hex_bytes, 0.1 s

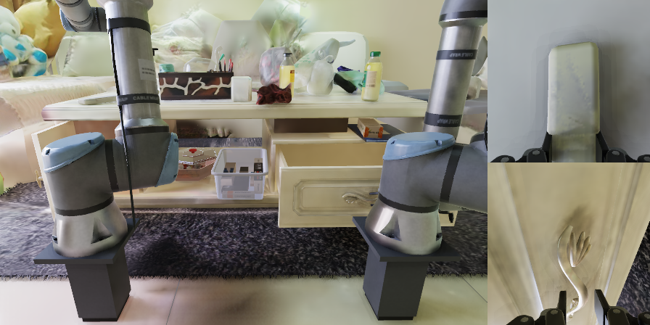R 377 382 762, -57 41 71, -1 86 -50, 29. L -423 117 1225, 7 99 16, 92 0 -38, 40. Camera 493, 0 33 94, 100 1 0

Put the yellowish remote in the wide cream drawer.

800800800800800800AA27CB8BC5EE80A7F67F6FF9
